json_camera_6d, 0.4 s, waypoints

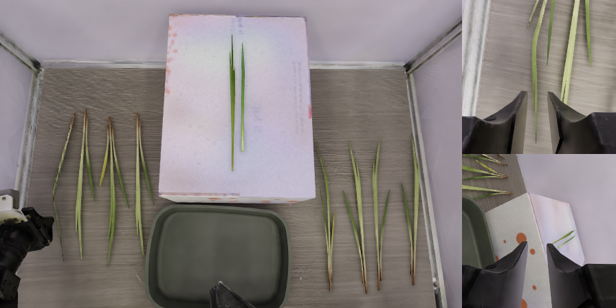R -24 235 499, -74 -62 24, 28 -62 -73, 22. L -458 160 731, -14 -52 84, 98 -18 5, 22. Camera 851, 2 -21 -98
{"right": {"position": [-0.024, 0.235, 0.499], "rotation": [-0.606, 0.474, -0.639, 0.284, -0.622, -0.730], "gripper": 0.022}, "left": {"position": [-0.458, 0.160, 0.731], "rotation": [-0.124, -0.837, -0.532, 0.983, -0.178, 0.052], "gripper": 0.022}}

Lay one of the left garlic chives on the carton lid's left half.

{"right": {"position": [-0.027, 0.234, 0.484], "rotation": [-0.589, 0.484, -0.647, 0.295, -0.617, -0.730], "gripper": 0.022}, "left": {"position": [-0.457, 0.160, 0.731], "rotation": [-0.124, -0.838, -0.532, 0.983, -0.177, 0.050], "gripper": 0.022}}
